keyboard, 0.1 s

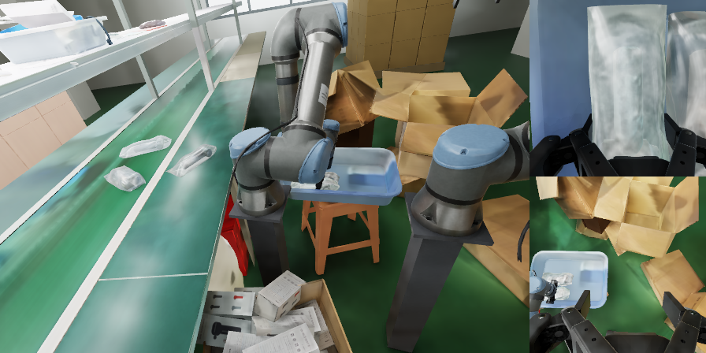R 548 109 819, 12 87 48, 96 1 -26, 87. L 142 777 949, -20 98 -5, 27 10 96, 78. Camera 543, -8 58 81, 99 14 0

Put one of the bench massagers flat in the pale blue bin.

L> f3 x40
